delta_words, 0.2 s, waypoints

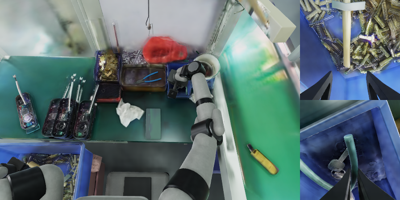R 147 814 522, 5 97 25, -93 -5 38, 9. L -562 831 61, -1 100 0, -43 0 -90, 47. Camera 1108, 0 89 46, 100 0 0

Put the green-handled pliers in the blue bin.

R left 8 down 7 near 1 tipleft 1 close 9 L right 0 tipaway 0 open 1
